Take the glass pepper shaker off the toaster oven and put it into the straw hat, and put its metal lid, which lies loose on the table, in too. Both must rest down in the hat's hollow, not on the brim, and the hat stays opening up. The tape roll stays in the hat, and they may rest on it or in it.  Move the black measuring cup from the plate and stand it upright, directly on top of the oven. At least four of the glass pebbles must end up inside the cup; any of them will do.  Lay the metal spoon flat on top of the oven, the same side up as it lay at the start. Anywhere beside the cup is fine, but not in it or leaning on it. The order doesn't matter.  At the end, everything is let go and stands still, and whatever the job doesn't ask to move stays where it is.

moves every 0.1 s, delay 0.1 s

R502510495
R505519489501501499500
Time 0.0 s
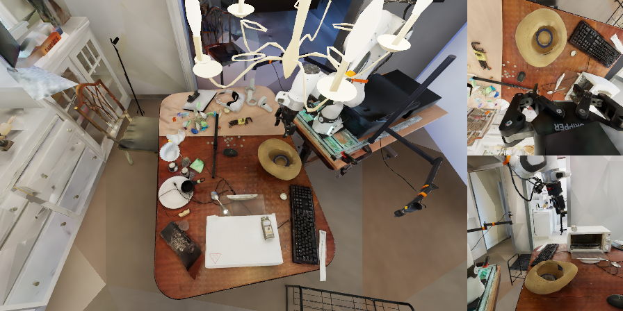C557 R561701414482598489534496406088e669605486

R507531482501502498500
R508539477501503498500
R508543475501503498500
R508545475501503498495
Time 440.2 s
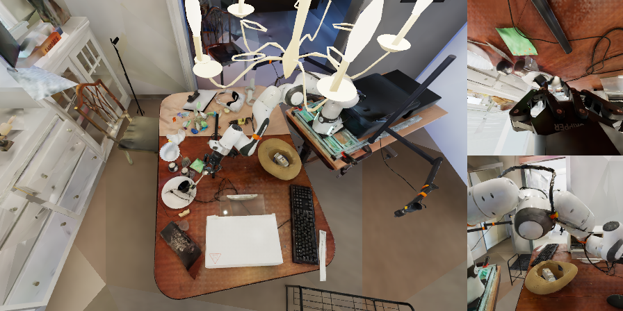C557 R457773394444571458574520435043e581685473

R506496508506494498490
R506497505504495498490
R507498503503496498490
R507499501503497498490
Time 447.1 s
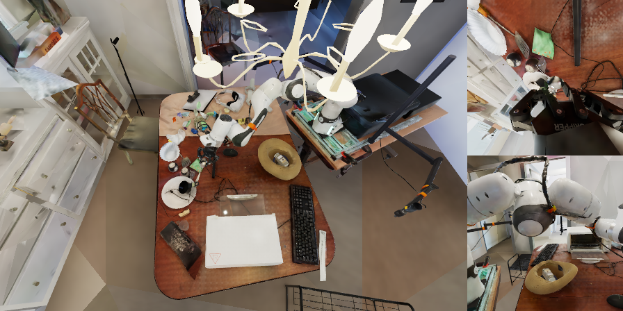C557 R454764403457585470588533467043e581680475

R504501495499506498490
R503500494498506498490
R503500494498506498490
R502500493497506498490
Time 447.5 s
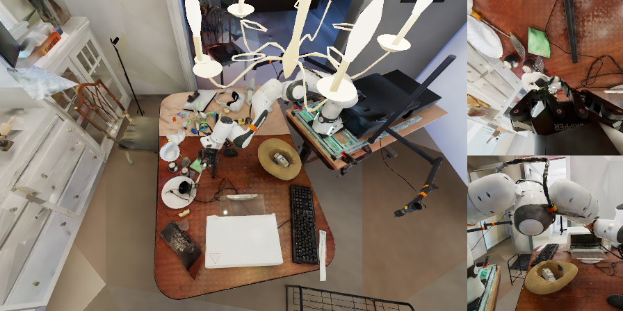C557 R455765400457585470587530461043e581680474

R502501493497506498490
R502502492496506499490
R502503492496506499490
R501503491495506499490
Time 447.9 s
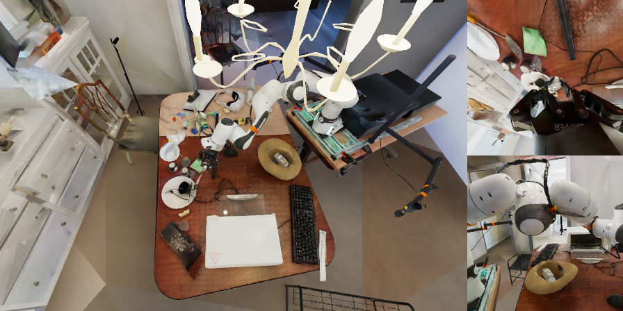C557 R456766398457585471585527455043e581681472

R501504491495506499490
R500504491494505499490
R500505490494505500490
R499505490494506500490
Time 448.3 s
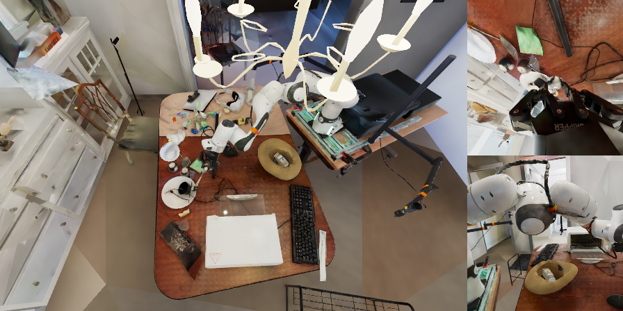C557 R457766395457585470583524450043e582681471

R498506490494506500490
R498505492495504500490
R497505492495504501490
R496505493494505501490
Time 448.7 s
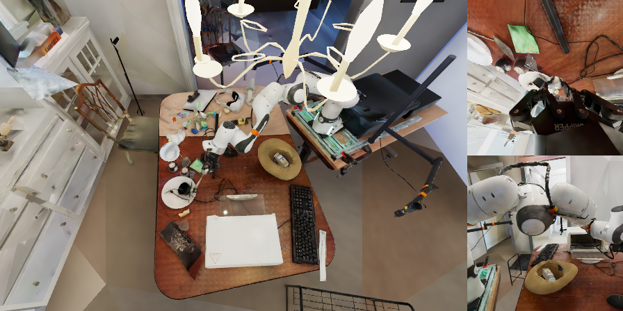C557 R457768392456584468581521445043e582682470

R496505494495504501490
R497505493495504500490
R497505492495504500490
R496504494495504501490
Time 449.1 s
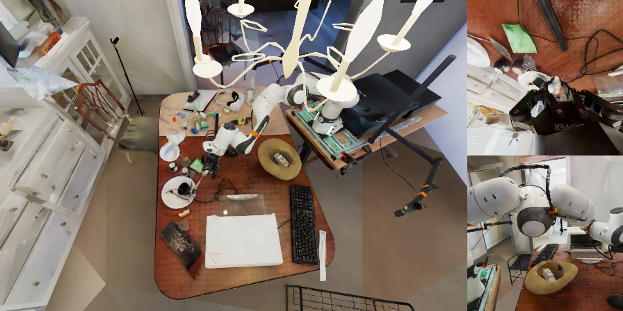C557 R457768390456583467579519441043e582683469

R496503496496503501490
R496503498498502501490
R496502499
R497502500
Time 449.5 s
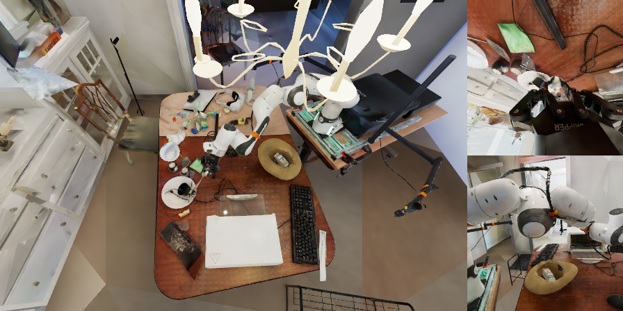C557 R457769389455583466577517439043e582684468

R497502500
R498502500
R498501500
hold
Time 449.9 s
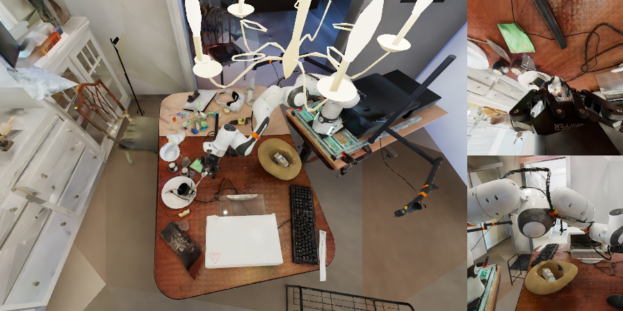C557 R457769389454582466576517438043e582685467

hold
hold
hold
hold
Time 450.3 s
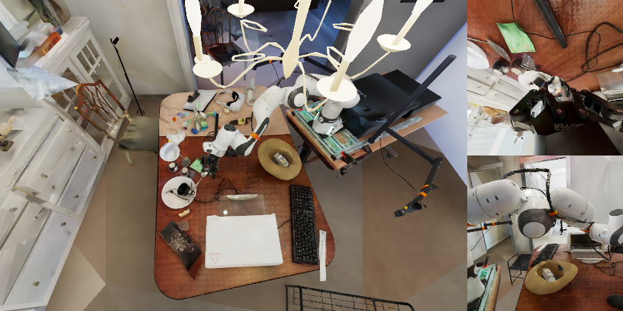C557 R456769389454582466576517438043e582685467

hold
hold
R501502500498500500490
R502503500497500501490
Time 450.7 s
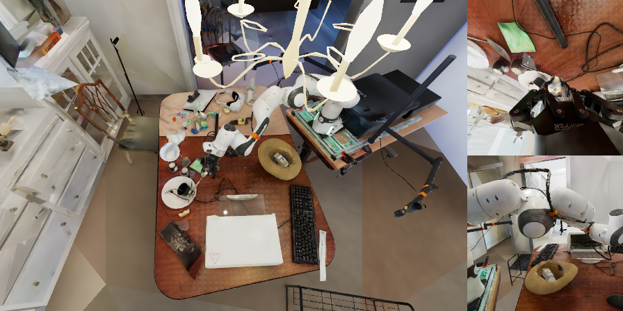C557 R456769389454582466577517438043e582685467

R502505501496500501490
R503506502496501500490
R505506503496501500490
R506505502496501500490
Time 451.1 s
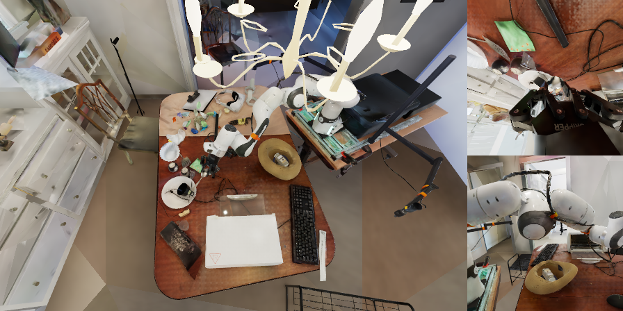C557 R456771389452580463576517437043e582687468

R507505502495501500490
R507505502495501499490
R508505502495501499490
R508505501495501498490
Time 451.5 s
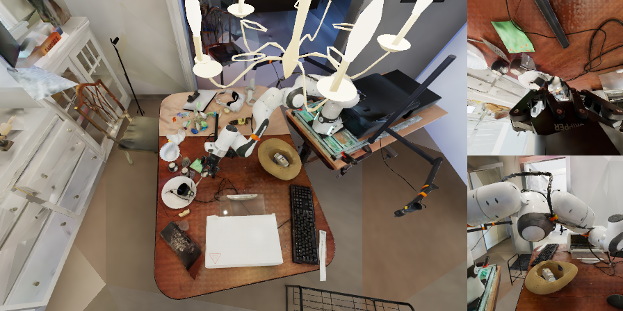C557 R456772390450578461575516436043e582688469

R509504500494501498490
R509504499494501498490
R509504498494501498490
R509504498494501498490
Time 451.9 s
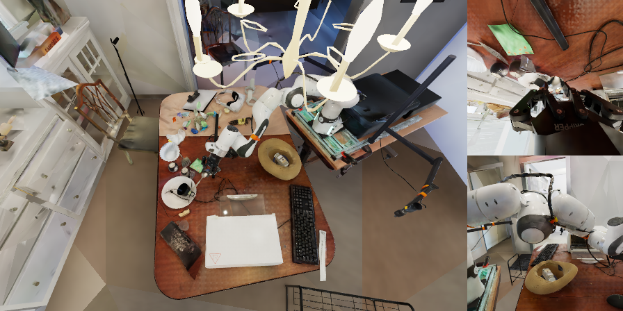C557 R456774390450576459574514435043e582689470

R509503497493501498490
R509503497493501499490
R509503497493500499490
R510503497494500499490
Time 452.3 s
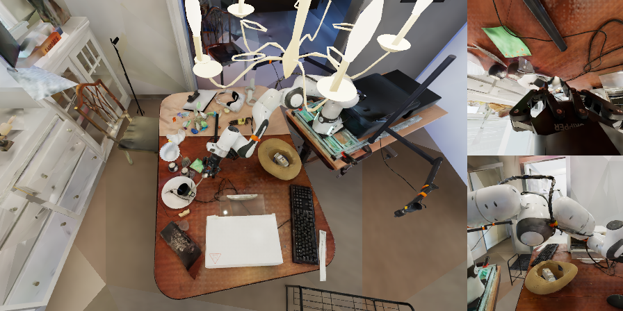C557 R457776390449574456574512433043e582690471

R510502496495500498490
R511502495496500497490
R511500494496501497490
R512500493496501497490
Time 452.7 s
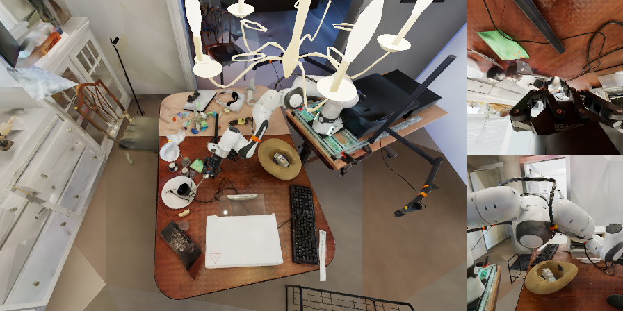C557 R458778390449573455573509432043e581691472

R512500493496502497490
R512500493497502496490
R512501494497502496490
R511501494498502497490
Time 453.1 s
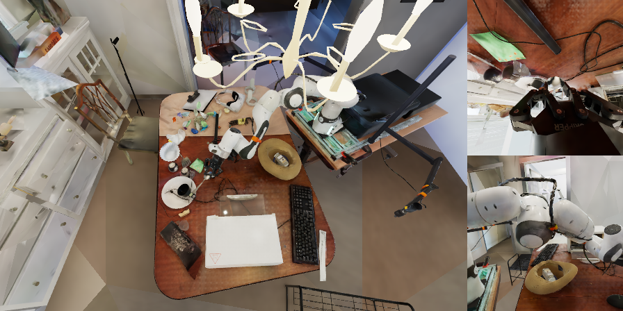C557 R459779388449572453573507432043e582692472

R511501494498502497490
R511501495498502497490
R511501495498502497490
R511501496499502497490
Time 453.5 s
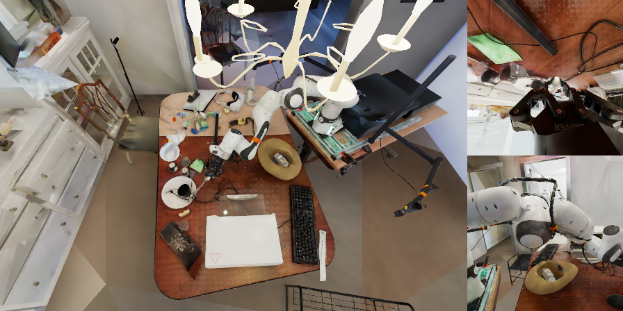C557 R461780387449572453572505431043e582692471

R511501496499502497490
R511501496499501497490
R510501496499501497490
R510501496499501497490
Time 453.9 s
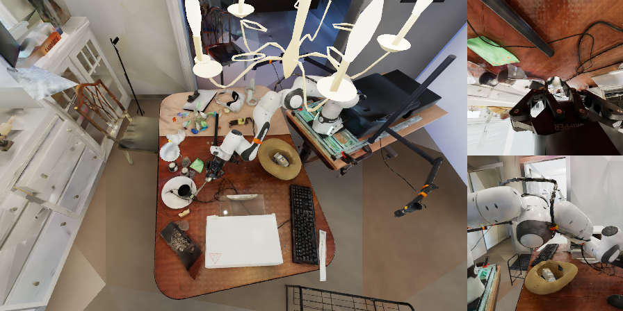C557 R462781386450572453572505430043e582692471

R510502496499502497490
R511502496499502497490
R511503495499502498490
R511502495499502498490
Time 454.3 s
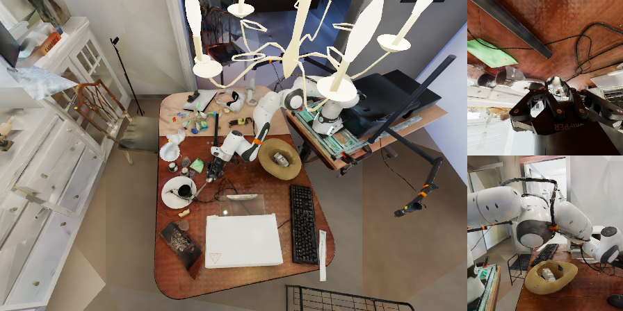C557 R463782385450573453571504430043e582692470

R510502496499502497490
R510502496499502497490
R510502497499501497490
R510503497499501497490
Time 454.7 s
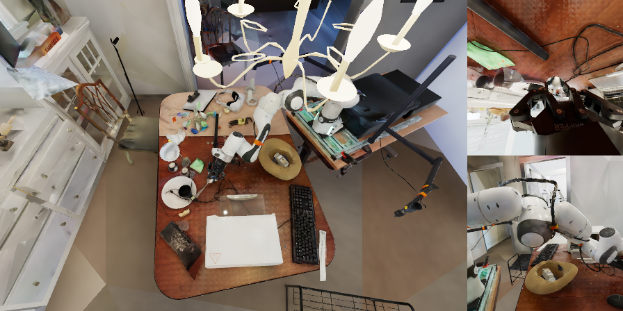C557 R464783384450573453571503429043e582692469

R510503497498502497490
R510504496498502497490
R510505496498502497490
R510505495499502497490
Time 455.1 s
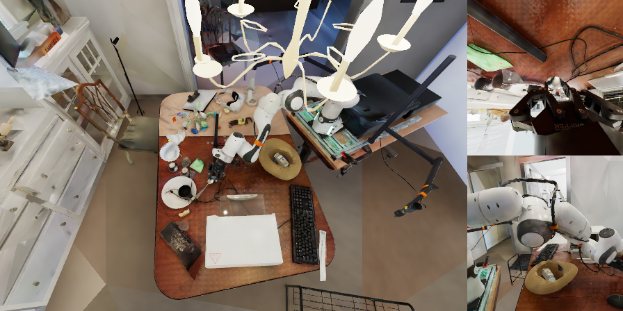C557 R465784384450573453571502429043e582692469

R510505495499502497490
R509504495499502498490
R509504496498502498490
R509505496498502498490
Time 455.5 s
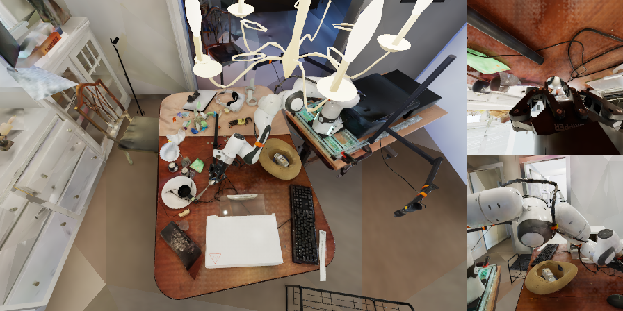C557 R466786383450573453570502429043e582693468

R509505497498502497490
R509505497499502497490
R508504496499502497490
R508504496499501497490
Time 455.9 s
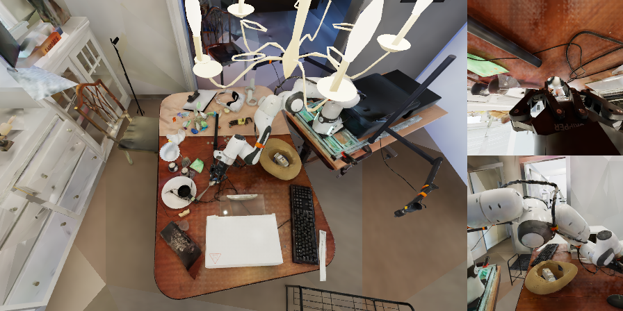C557 R467788382451573453570501428043e582694468

R507503496499501498490
R506502497
R505501498
R505500498
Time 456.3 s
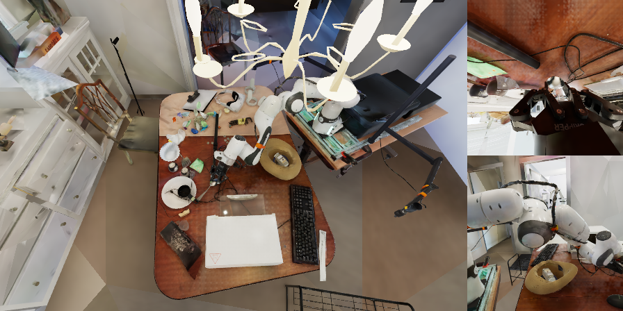C557 R468789382451573453570501428043e583694467

R505499498
R504499498
R504500499
R503499500
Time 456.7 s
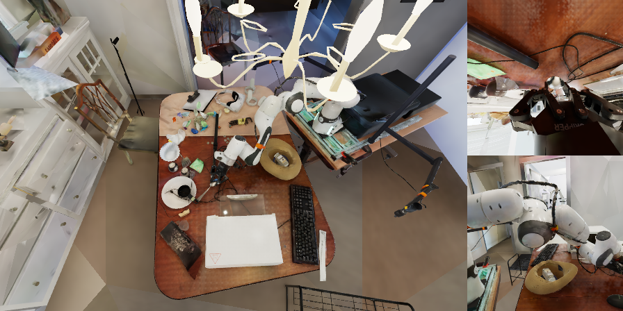C557 R469789381451573453569499427043e583694467

R503499501
R502498501
R501498502
R501497501
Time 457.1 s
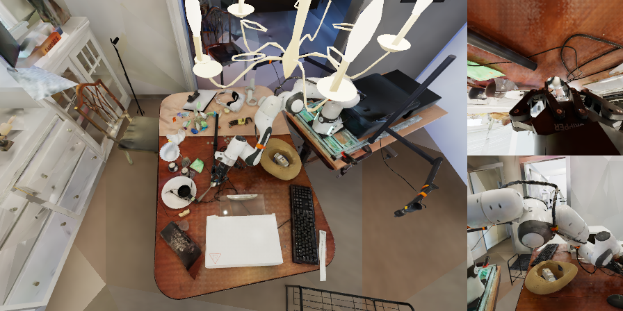C557 R469789381451573453569499427043e583694467

R500498501
hold
hold
hold
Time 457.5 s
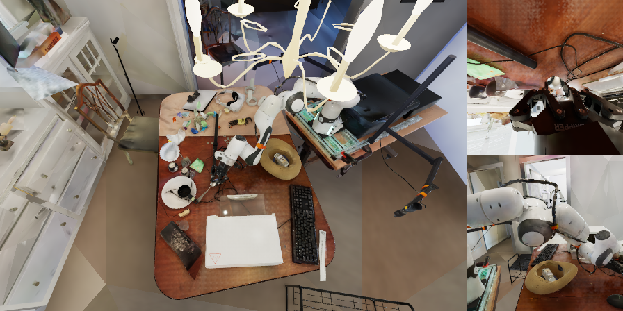C557 R469788381451573453569499427043e583693467

hold
hold
hold
hold
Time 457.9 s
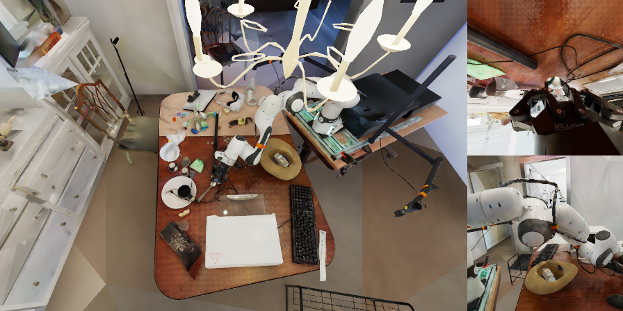C557 R469788381451574453569499428043e582693467

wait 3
R499500497499501500490
R497500494
R495500491499502500490
R493501488498502501490
R491501486498503502490
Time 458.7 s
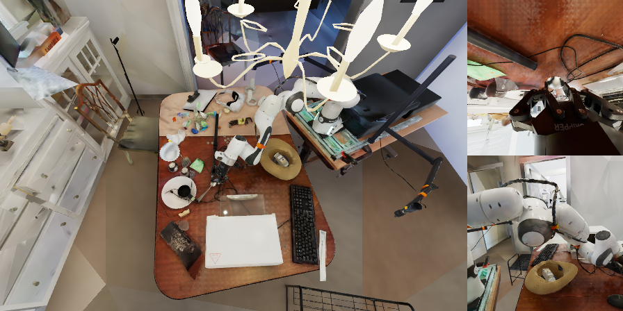C557 R469789381452574453568499427043e583693467

R489502486498503502490
R488505487498503502490
R487506488498504502490
R487506488498504503490
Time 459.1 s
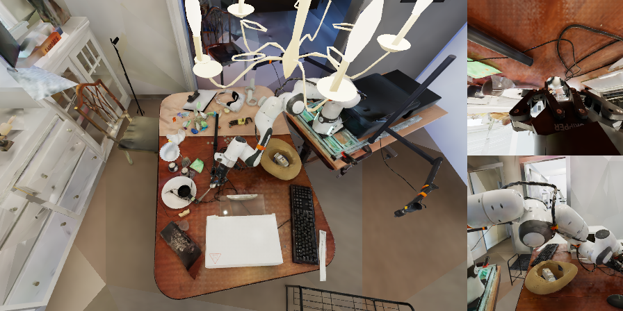C557 R468788377451573453568498426043e583695464

R487506488497504503490
R487506488497504503490
R486506489497505502490
R486505490497505502490
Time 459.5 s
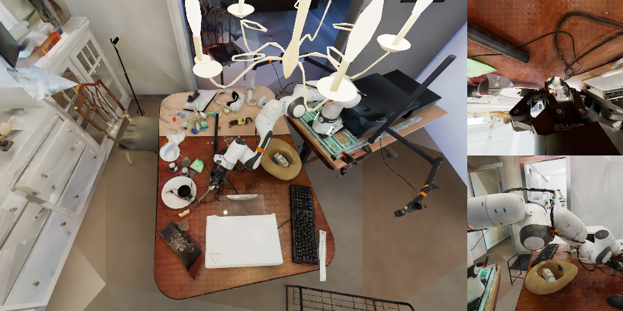C557 R467788375449572453566498425043e585699462

R487504491497504503490
R489502494497503503490
R490502497497503503490
R491501500497502503490
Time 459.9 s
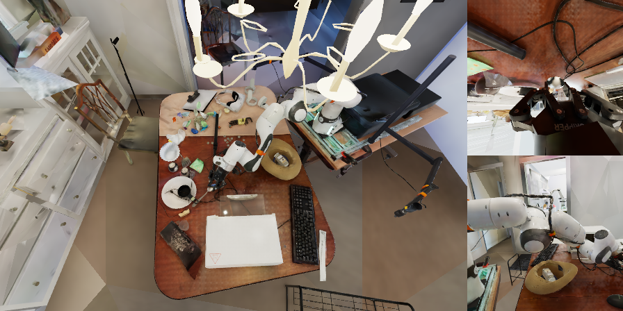C557 R465788372447571453565498424043e587703458

R491500502497502503490e506511492
R491500503496502503490e505510493
R491499503497501504490
R491498503497500505490
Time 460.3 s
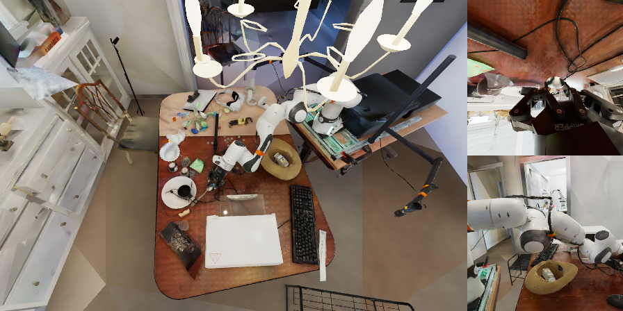C557 R464788373447570453564496423043e587704458

R491498504498500505490
R490498506497501505490
R490498507496501505490
R489499507496501506490
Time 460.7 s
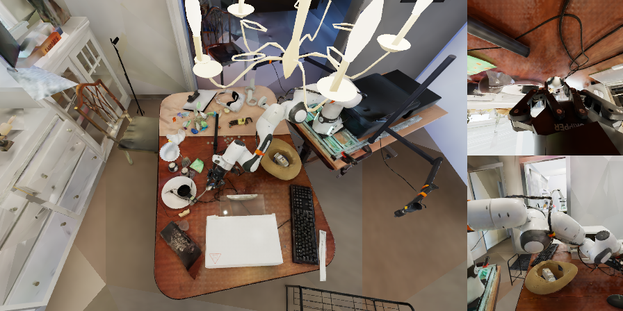C557 R462787374445569452564497423043e587704458

R490500508495501506490
R490501508495501506490
R489501509495501506490
R489501510496501506490
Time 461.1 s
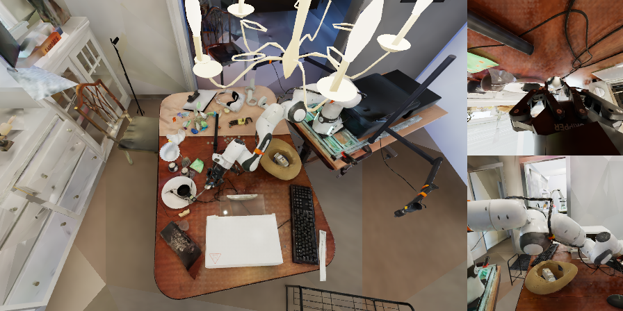C557 R461785375444566450564496423043e587705459

R488501510496501506490
R489501511496501507490
R490501511497501507490
R490501512497501507490
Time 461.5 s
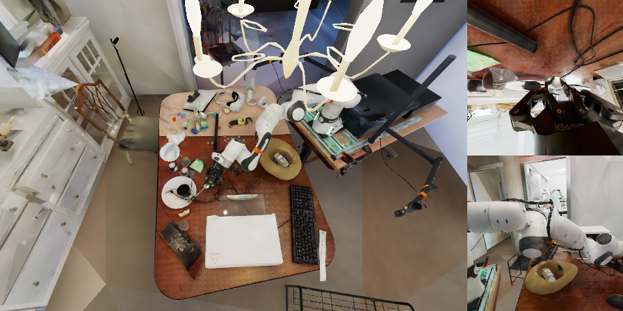C557 R460784376443563448565495424043e587706460

R491502512498500507490
R491501512498500507490
R491501512498500507490e503509500
R491500514500500506490e501504501
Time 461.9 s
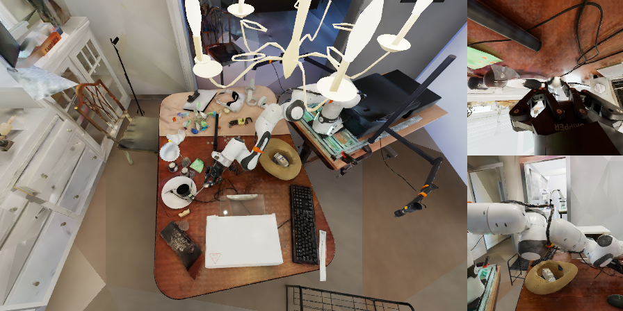C557 R458783377441560446566496425043e587707462

R492499514501500504490
R493497513502500503490
R493495513502500502490
R493494514503500502490
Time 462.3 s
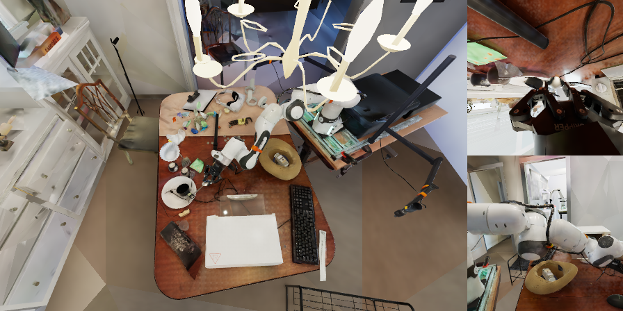C557 R457782379440559446566499425043e586707462

R494495515504499501490
R496498513503499501490
R498501511
R499504509
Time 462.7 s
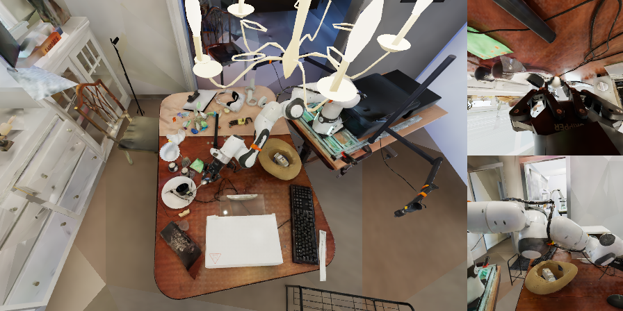C557 R455779380440559446567501426043e586705463

R500505508
R500505507
R499505507
R499503507
